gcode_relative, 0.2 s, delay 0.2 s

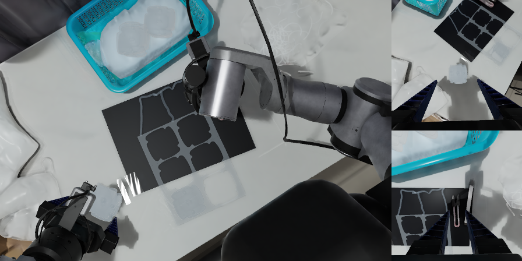R 363 -122 46, 20 -4 -98, -17 -98 0, 40. L 284 237 92, 25 -43 -87, -86 -50 0, 103. Camera 213 23 1243, 8 -5 -100, -55 -83 0

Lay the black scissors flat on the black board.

T1 G91 G1 X2.2 Y-5.7 Z8.9 A-0.5 B-1.7 C0.2 S103.4
T2 G91 G1 X0.0 Y0.0 Z0.0 A0.0 B0.0 C0.0 S103.4
